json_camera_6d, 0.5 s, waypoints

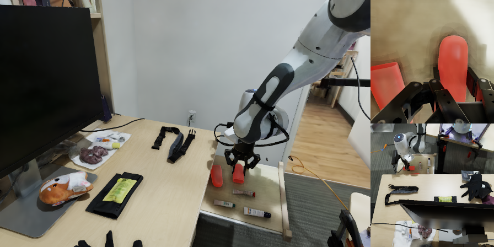R 217 194 914, -5 89 46, 97 15 -17, 38. Camera 526, 5 -89 -46
{"arm": {"position": [0.217, 0.194, 0.914], "rotation": [0.223, -0.441, 0.869, 0.973, 0.148, -0.175], "gripper": 0.038}}

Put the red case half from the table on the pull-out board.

{"arm": {"position": [0.217, 0.193, 0.914], "rotation": [0.224, -0.438, 0.870, 0.973, 0.146, -0.177], "gripper": 0.060}}
